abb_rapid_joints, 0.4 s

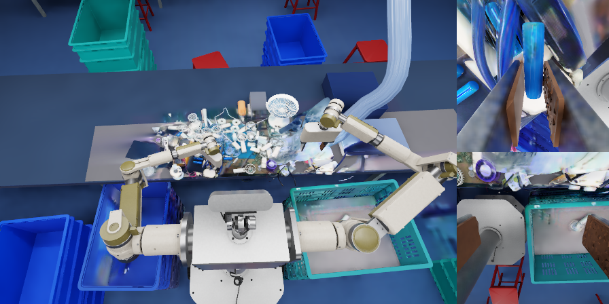R joints 17 36 -109 -74 -100 -124, 424 -363 334, -2 1 -100, 1 -100 -1, 84. L joints 19 77 -81 -72 83 -24, 483 123 54, 0 0 -100, -71 -70 0, 14. Camera -131 25 1338, 47 0 -88, -2 -100 -1
T_ROB_R: MoveAbsJ [17.1,36.3,-108.7,-74.5,-99.9,-123.9], vmax, fine, tool0;
T_ROB_R: g_MoveTo 84.0;
T_ROB_L: MoveAbsJ [19.3,77.2,-81.0,-71.7,83.1,-23.6], vmax, fine, tool0;
T_ROB_L: g_MoveTo 14.2;

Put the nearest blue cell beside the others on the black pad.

T_ROB_L: MoveAbsJ [18.9,71.7,-83.6,-72.4,82.3,-0.2], vmax, fine, tool0;
T_ROB_L: g_MoveTo 10.1;
